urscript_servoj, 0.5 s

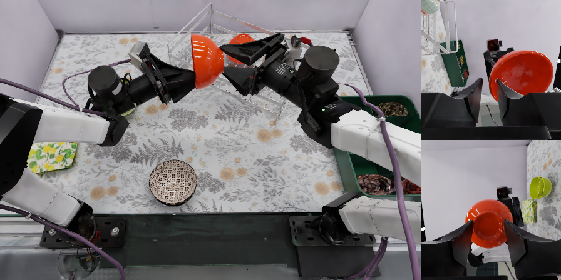R joints 28 68 36 33 -18 93, 298 -45 300, 69 72 1, -2 4 -100, 53. L joints -24 90 31 68 37 -93, 296 29 246, 48 -87 13, -10 9 99, 25. Camera -136 -8 706, 50 0 -87, 0 -100 0
servoj([0.4891, 1.1820, 0.6266, 0.5734, -0.3126, 1.6303]) # right
rq_move(97) # right
servoj([-0.4226, 1.5634, 0.5358, 1.1918, 0.6469, -1.6265]) # left
rq_move(181) # left

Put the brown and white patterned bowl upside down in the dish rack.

servoj([0.3454, 1.2092, 0.7344, 0.3862, -0.4535, 1.4432]) # right
rq_move(216) # right
servoj([-0.3039, 1.4451, 0.4461, 1.1336, 0.7682, -1.5827]) # left
rq_move(142) # left
